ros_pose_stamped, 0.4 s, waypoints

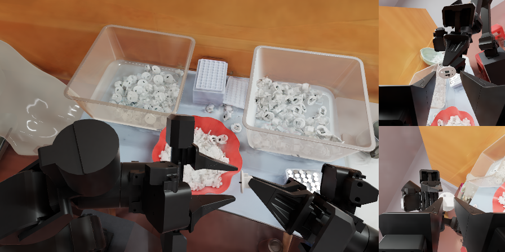R 142 15 297, 26 96 12, 49 -3 -87, 15. L 131 56 305, 32 -92 -22, -81 -15 -57, 39. Camera 27 82 636, 48 13 -87, 26 -97 -1
right_pose: {position: {x: 0.1424, y: 0.0150, z: 0.2966}, orientation: {x: -0.660, y: -0.077, z: -0.280, w: 0.693}}
right_gripper: {position: 0.0151}
left_pose: {position: {x: 0.1314, y: 0.0557, z: 0.3049}, orientation: {x: 0.468, y: -0.625, z: 0.595, w: 0.190}}
left_gripper: {position: 0.0394}

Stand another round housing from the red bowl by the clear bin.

right_pose: {position: {x: 0.1425, y: 0.0152, z: 0.2966}, orientation: {x: -0.660, y: -0.077, z: -0.280, w: 0.693}}
right_gripper: {position: 0.0117}
left_pose: {position: {x: 0.1416, y: 0.0354, z: 0.2948}, orientation: {x: 0.467, y: -0.627, z: 0.594, w: 0.191}}
left_gripper: {position: 0.0401}
